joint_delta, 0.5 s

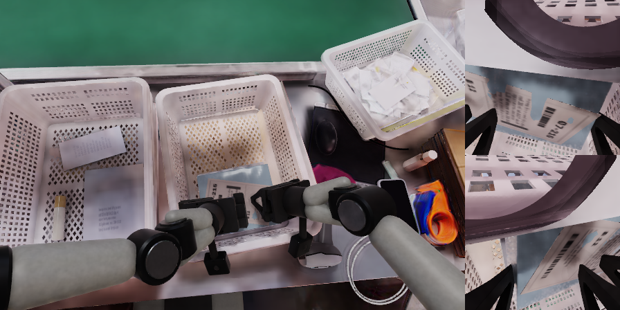R joints -28 69 -44 -105 -97 -43 3, 415 -230 126, 28 43 -86, -27 89 37, 58. L joints -73 4 -105 -86 -36 13 -36, 401 -127 122, 38 -25 -89, -2 96 -28, 84. Camera 300 -105 726, 34 -9 -94, -6 -100 7

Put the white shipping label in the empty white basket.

R519503529494496486488499 L492507492496504503493499
